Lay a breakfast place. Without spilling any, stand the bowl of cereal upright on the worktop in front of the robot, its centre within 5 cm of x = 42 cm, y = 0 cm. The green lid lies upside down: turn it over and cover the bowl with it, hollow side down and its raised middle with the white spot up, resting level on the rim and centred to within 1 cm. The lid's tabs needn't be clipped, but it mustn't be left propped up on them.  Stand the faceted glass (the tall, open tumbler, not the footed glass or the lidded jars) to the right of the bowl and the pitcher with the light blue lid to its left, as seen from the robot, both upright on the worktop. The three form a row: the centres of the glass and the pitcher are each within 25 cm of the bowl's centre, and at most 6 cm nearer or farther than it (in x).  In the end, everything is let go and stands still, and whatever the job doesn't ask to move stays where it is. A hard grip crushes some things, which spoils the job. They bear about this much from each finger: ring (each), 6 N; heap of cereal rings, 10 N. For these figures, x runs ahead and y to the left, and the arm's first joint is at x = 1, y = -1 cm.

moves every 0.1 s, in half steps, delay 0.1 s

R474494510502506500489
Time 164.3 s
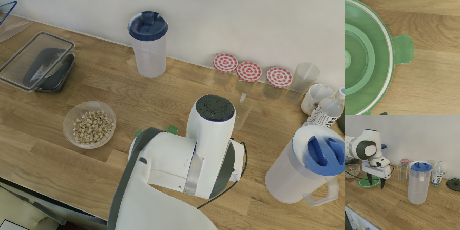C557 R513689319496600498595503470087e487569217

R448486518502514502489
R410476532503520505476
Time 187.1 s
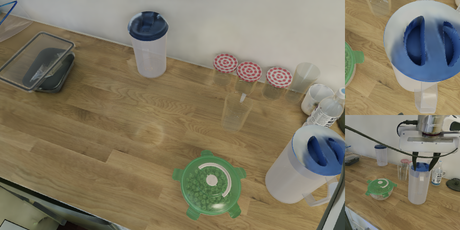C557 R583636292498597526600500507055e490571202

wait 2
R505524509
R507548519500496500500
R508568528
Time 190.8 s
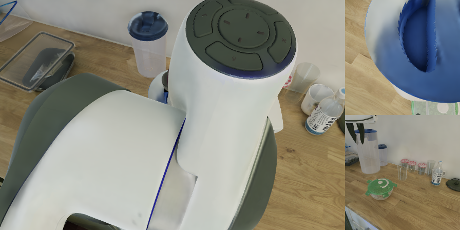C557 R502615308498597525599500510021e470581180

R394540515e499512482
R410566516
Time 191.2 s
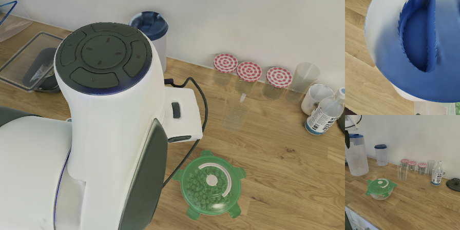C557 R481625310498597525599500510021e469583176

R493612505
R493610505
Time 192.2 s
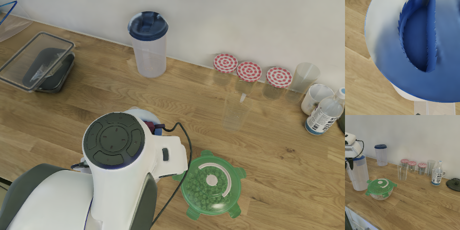C557 R479656311498597525600500510021e469584175

R500498502502500500531
R500498502502500500531
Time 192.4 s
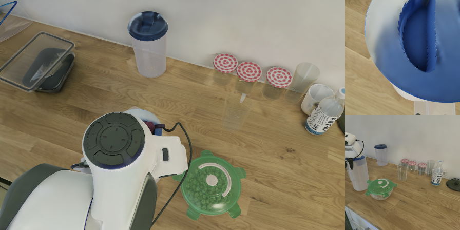C557 R479656311498597526600500510024e469584175

R500500500500500500525
R500504498498500500506
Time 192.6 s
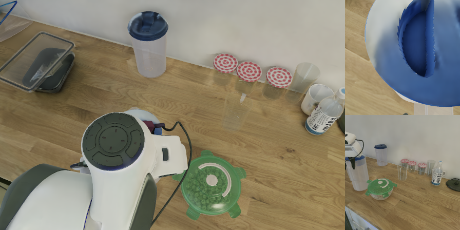C557 R479655311498596526600500510048e469584175

hold
hold
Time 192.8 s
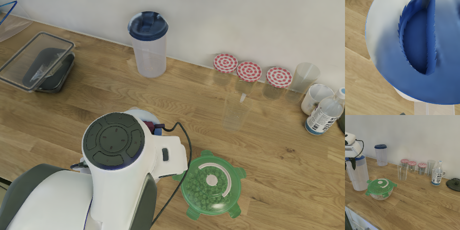C557 R479655311498597526600500510051e469584175

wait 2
R501472492498500502500
R503442484494498501500
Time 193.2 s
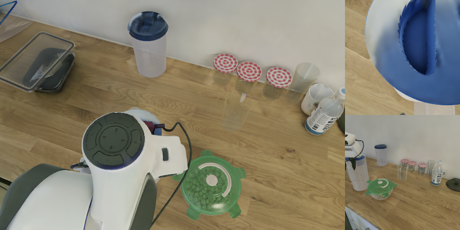C557 R479655311498597526600500510051e469584175

R524410490489498502500
R544404503488498502500
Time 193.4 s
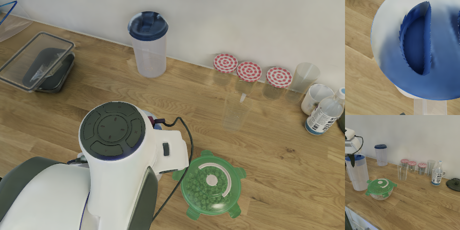C557 R479648310497597524599500511051e469584175

R576432541489498502494
R591460563489498502494
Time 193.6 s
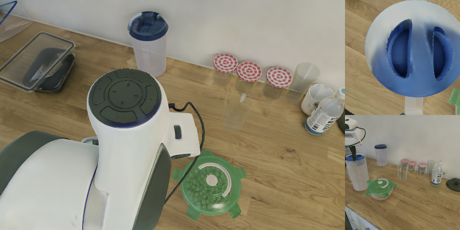C557 R485638311496598520599501511050e470581180

R600478573491498503492
R598472571491496503494
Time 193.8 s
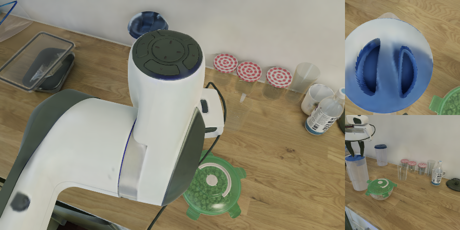C557 R495636318495598517599503511045e473576190

R594474568492496501492
R596488570490498500495
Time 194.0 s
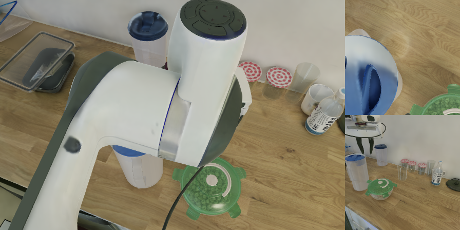C557 R506633326495599514599504513040e478572201

R598510571491498503495
R598518569491498503500
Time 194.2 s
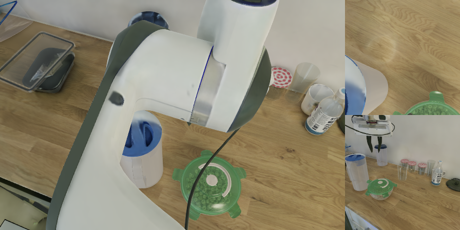C557 R516633333494599511599504513036e483570211

R593530566492498501500
R588536567492498501500
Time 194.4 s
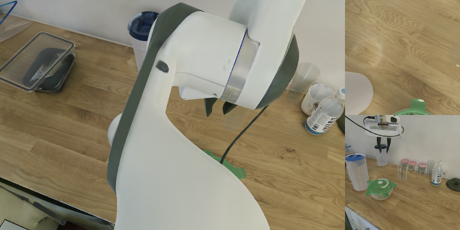C557 R526636340493599508599505514034e490570222

R587550565493498503500
R587556561493498503500
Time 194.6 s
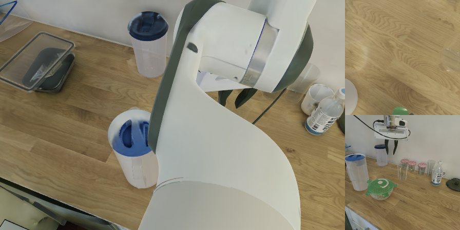C557 R535641347493600506599506514034e496571232

R583562560494498501500
R581560562494498499500
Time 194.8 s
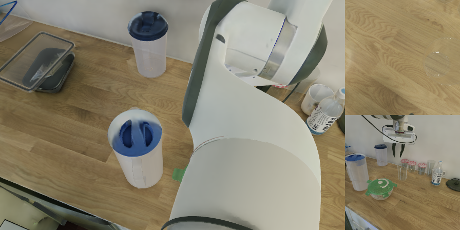C557 R544648354492600503599508514034e502574242

R576554557494498501500
R567546549494498501500
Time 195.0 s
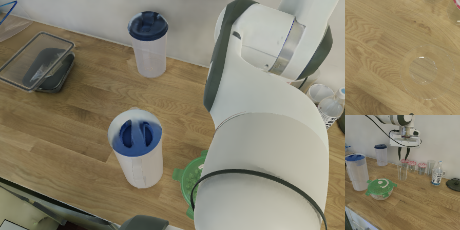C557 R553655360492600501599508515034e508579250

R542526531
R522510516
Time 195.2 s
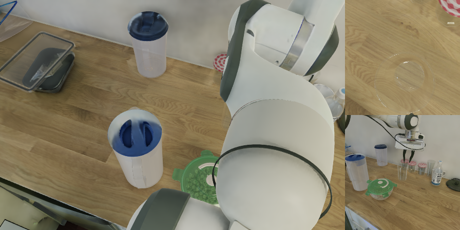C557 R559660365491600500598509515034e512584257

R506498501
R502496498
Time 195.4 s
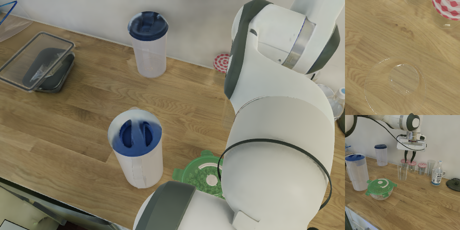C557 R561660366492600499598508515034e514585259

hold
hold
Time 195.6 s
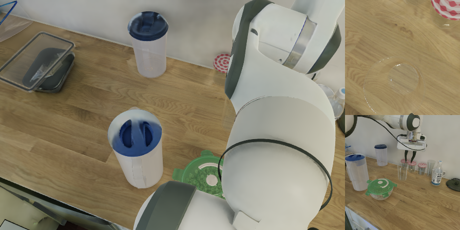C557 R561660366492600499598508515034e514585259

hold
R493524519
R487548542
R487566544
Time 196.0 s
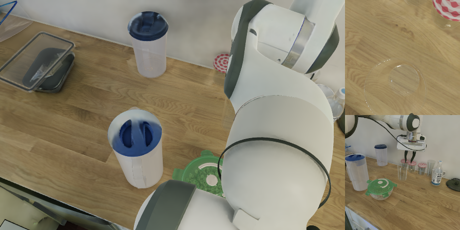C557 R560661366491600499598509516034e514586260

R492560527
R497540506
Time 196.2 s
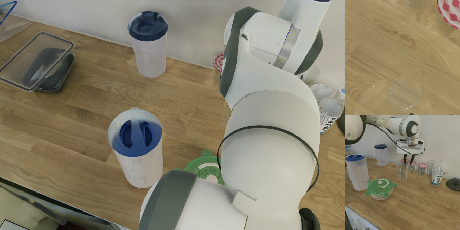C557 R558671373491600499598509516034e515590265

R496536499
R498524500500500500466
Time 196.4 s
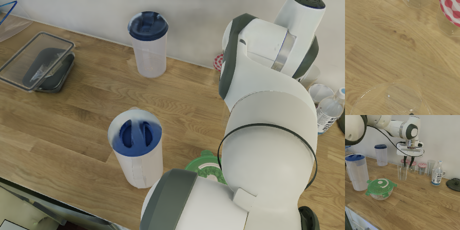C557 R558674373492600499598509516034e515591265

R500508500500500500466
R500494500500500500481
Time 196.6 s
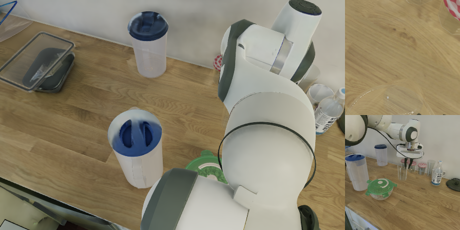C557 R558677373491600499598509516012e516591266

R498496500
R498496500500500500495
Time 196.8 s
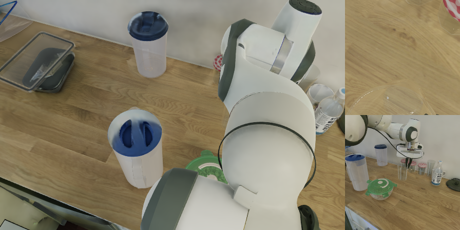C557 R558677373492600499598509516005e516591266

R500496500500500500495
R500496500
hold
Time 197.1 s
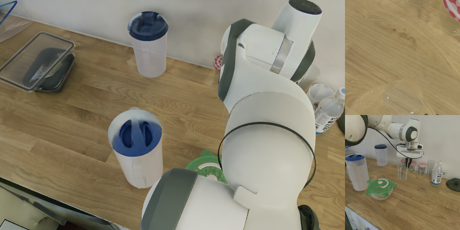C557 R558677373492600499598509516005e516591266

hold
hold
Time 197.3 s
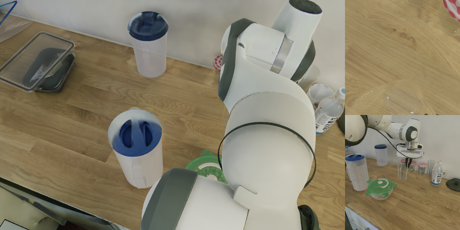C557 R558677373492600499598509516005e516591266

R504472488500498500495
R508446477500494500495
R534446441500484500495
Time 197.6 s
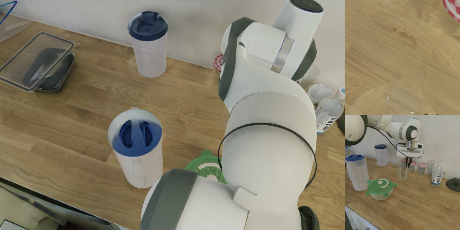C557 R558674372492600499598508517005e515590264

R555470412500476500495
R568500394500474502495
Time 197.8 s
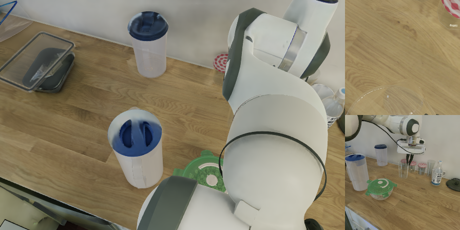C557 R562667365492600498597508524005e515586260

R563504397502474500495
R545500398502472500495
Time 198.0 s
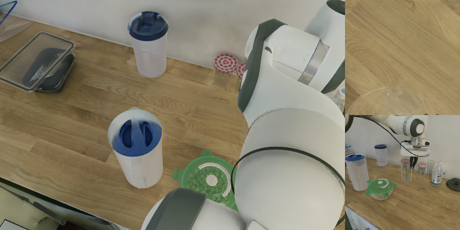C557 R570667353492600497594509533005e515583254

R536502390502472500495
R519502382500472500495
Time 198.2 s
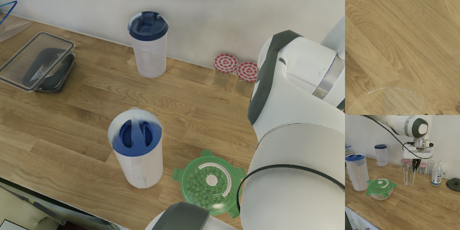C557 R575667343492600496590509543005e513580248

R507502382502474500495
R491502381502474500495
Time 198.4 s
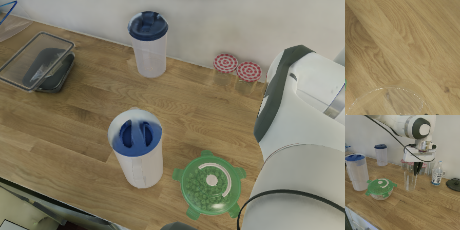C557 R577667330492600495585509552005e510576242

R487502380502472500495
R487514395502476500495
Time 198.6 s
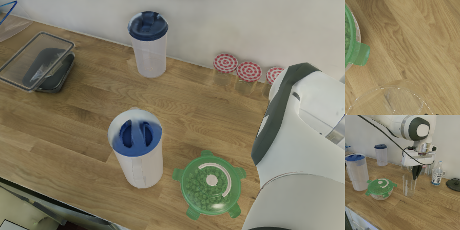C557 R576667318493600494580509560005e505573234

R488524409500480498495
R496538451500488498495
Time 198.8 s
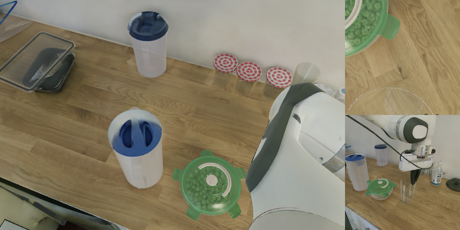C557 R574668307493600494574509566005e500571228

R501542480
R504534503
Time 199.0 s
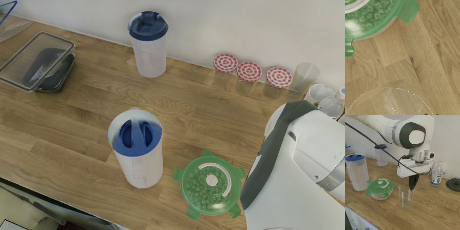C557 R574671302494600493572509569005e498570225

R504526503
R502510500
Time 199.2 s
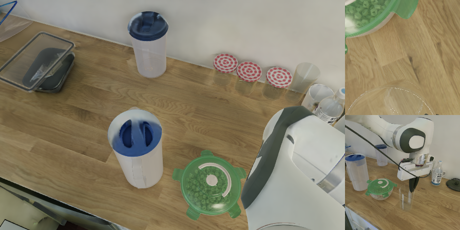C557 R574676302494600493572509569005e499571227

hold
hold
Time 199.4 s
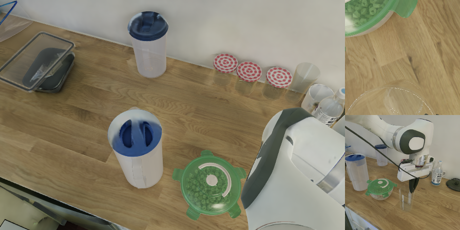C557 R574677302494600494572509569005e500571227

hold
R500502500502500500529
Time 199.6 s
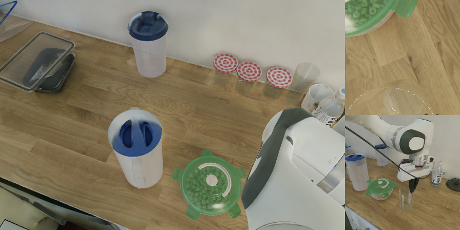C557 R574677302494600494572509569005e500571227

R500502500502500500529
R500502500500500500521
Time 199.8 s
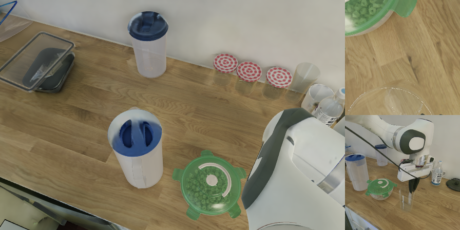C557 R574676302494600494572508569021e500571227

R500504500
R502474502
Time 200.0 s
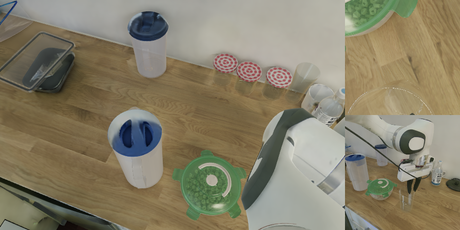C557 R574677302494600494572508569033e499571226

R504442503
R504406503
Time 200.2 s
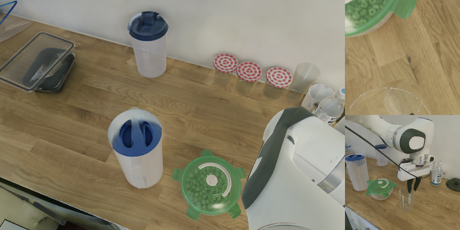C557 R575674303494600494572508569033e499570226

R502394500
R504422501
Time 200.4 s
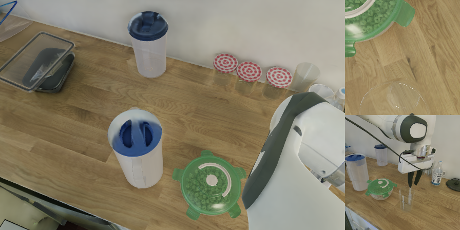C557 R575666303494600495572508569033e497570225

R502450500
R500486500
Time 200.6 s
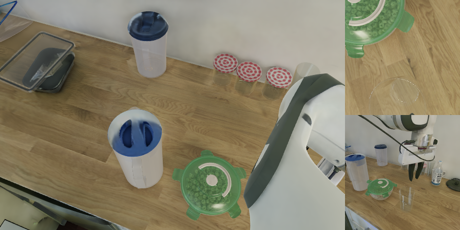C557 R575655303494600494572508569033e496570223

hold
hold
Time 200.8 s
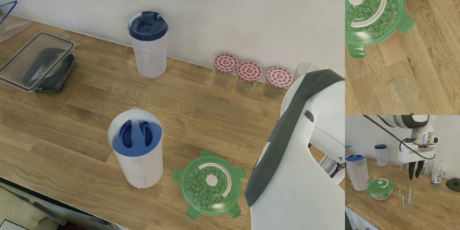C557 R575654303494600494572508569033e496570223

hold
hold
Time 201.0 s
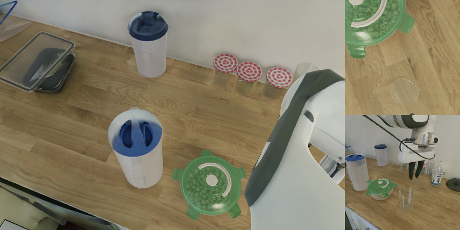C557 R575654303494600494572508569033e496570223

hold
hold
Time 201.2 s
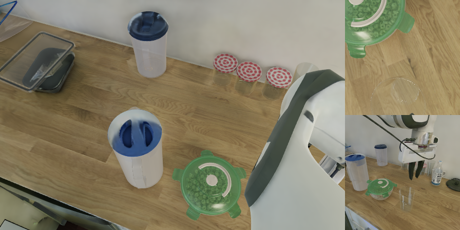C557 R575654303494600494572508569033e496570223

hold
hold
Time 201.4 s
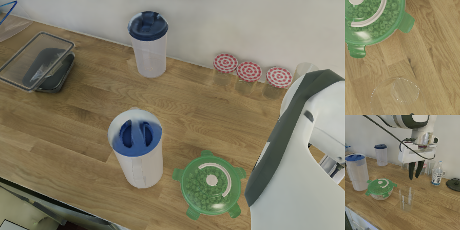C557 R575654303494600494572508569033e496570223

hold
hold
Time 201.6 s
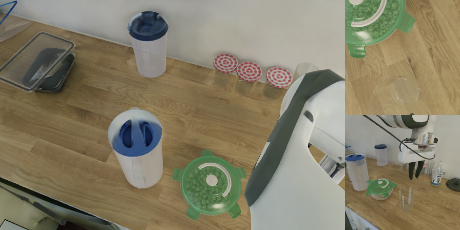C557 R575654303494600494572508569033e496570223

hold
hold
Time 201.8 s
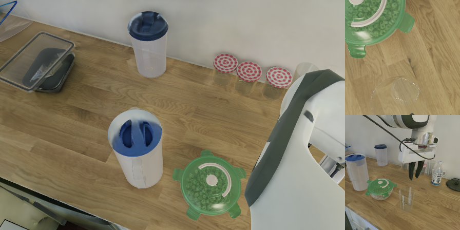C557 R575654303494600494572508569033e496570223

hold
hold
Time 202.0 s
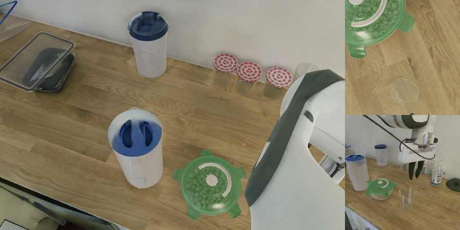C557 R575654303494600494572508569033e496570223

done
